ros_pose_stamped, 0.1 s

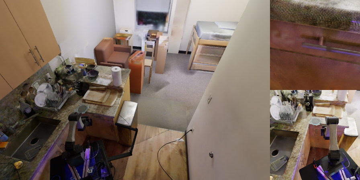R 411 -204 -76, 76 -40 -52, -42 -90 7, 73. Camera -786 -352 1499, 67 -29 -68, -40 -92 0
pose: {position: {x: 0.4114, y: -0.2037, z: -0.0763}, orientation: {x: 0.853, y: -0.172, z: 0.472, w: 0.139}}
gripper: {position: 0.0732}

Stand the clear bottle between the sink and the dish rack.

pose: {position: {x: 0.4104, y: -0.1621, z: -0.0573}, orientation: {x: 0.884, y: -0.086, z: 0.447, w: 0.110}}
gripper: {position: 0.0733}
